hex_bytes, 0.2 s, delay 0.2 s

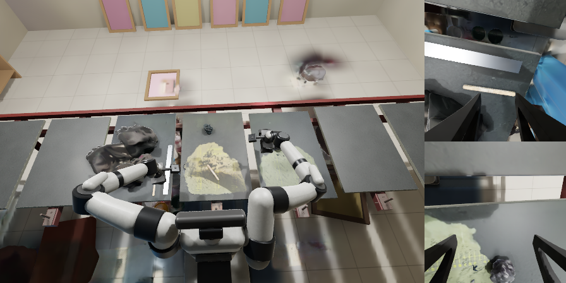R 258 1118 663, -19 97 17, -2 -17 98, 89. L -293 1094 444, 0 100 0, 22 0 -98, 39. Camera 1196, -2 85 52, 100 2 0

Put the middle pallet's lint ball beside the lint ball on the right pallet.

A307F988E6F0904A470018008008008008008008FC
